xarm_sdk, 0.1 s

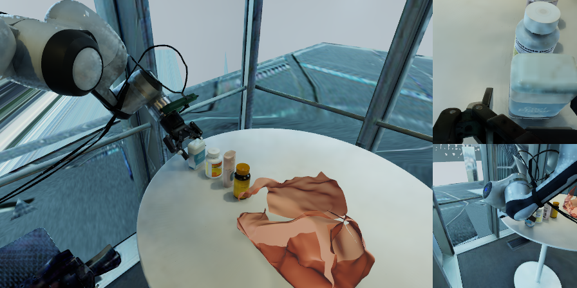R 667 150 49, 8 -76 -64, -99 -11 1, 87. Camera 162 -391 544, 64 56 -53, 67 -75 0
arm.set_servo_cartesian([667.2, 150.3, 48.8, 179.0, -50.2, -82.7])
arm.set_gripper_position(838)

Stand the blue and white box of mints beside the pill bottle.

arm.set_servo_cartesian([668.2, 153.3, 50.5, 179.3, -50.0, -83.0])
arm.set_gripper_position(837)
